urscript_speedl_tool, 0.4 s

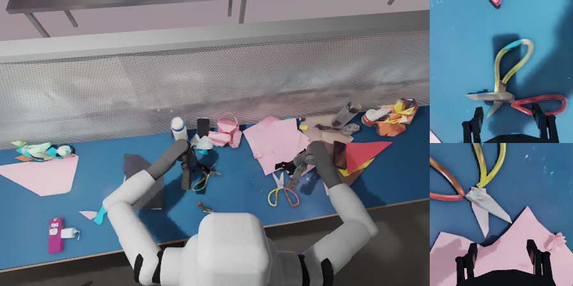R 374 1181 362, -24 97 1, -91 -23 34, 72. L -57 1181 356, 26 96 -7, -94 27 19, 72. Camera 1256, 1 92 40, 100 -1 0

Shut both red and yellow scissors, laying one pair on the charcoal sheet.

speedl(in_tool([0.004, -0.003, 0.016, 0.16, 0.00, -0.29]), a=5) # right
rq_move(0) # right
speedl(in_tool([-0.027, -0.034, 0.028, -0.15, 0.03, 0.31]), a=5) # left
rq_move(0) # left
